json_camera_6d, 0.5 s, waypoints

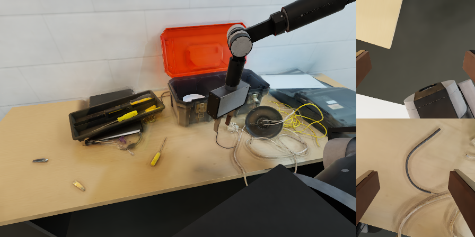R 165 26 640, 0 74 67, 83 -38 42, 54. L -612 143 231, -1 75 67, 50 58 -64, 74. Base. Head -30 42. Camera 539, 0 -74 -67
{"right": {"position": [0.165, 0.026, 0.640], "rotation": [-0.561, -0.552, 0.617, 0.827, -0.378, 0.416], "gripper": 0.054}, "left": {"position": [-0.612, 0.143, 0.231], "rotation": [0.864, -0.329, 0.382, 0.504, 0.578, -0.642], "gripper": 0.074}, "base": [0.000, 0.000, 0.000], "head": [-0.523, 0.732]}

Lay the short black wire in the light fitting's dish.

{"right": {"position": [0.167, 0.093, 0.673], "rotation": [-0.601, -0.537, 0.592, 0.799, -0.406, 0.444], "gripper": 0.054}, "left": {"position": [-0.612, 0.143, 0.231], "rotation": [0.864, -0.329, 0.382, 0.504, 0.578, -0.642], "gripper": 0.074}, "base": [0.000, 0.000, 0.001], "head": [-0.523, 0.732]}
